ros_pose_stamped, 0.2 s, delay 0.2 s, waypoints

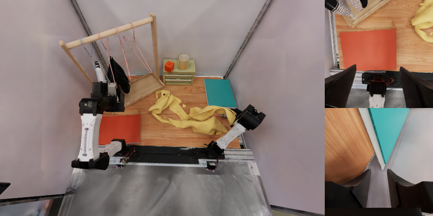R 355 -575 13, 92 -4 -40, 38 -25 89, 35. L 190 304 300, 60 1 -80, 0 -100 0, 87. Camera -195 11 954, 51 2 -86, 3 -100 -1
right_pose: {position: {x: 0.3548, y: -0.5749, z: 0.0134}, orientation: {x: 0.669, y: 0.502, z: 0.423, w: 0.348}}
right_gripper: {position: 0.0354}
left_pose: {position: {x: 0.1903, y: 0.3038, z: 0.2999}, orientation: {x: -0.949, y: -0.001, z: -0.314, w: 0.003}}
left_gripper: {position: 0.0871}

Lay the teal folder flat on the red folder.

right_pose: {position: {x: 0.3672, y: -0.5789, z: 0.0128}, orientation: {x: 0.665, y: 0.506, z: 0.424, w: 0.350}}
right_gripper: {position: 0.0365}
left_pose: {position: {x: 0.1894, y: 0.3041, z: 0.2996}, orientation: {x: -0.949, y: 0.000, z: -0.315, w: -0.005}}
left_gripper: {position: 0.0876}
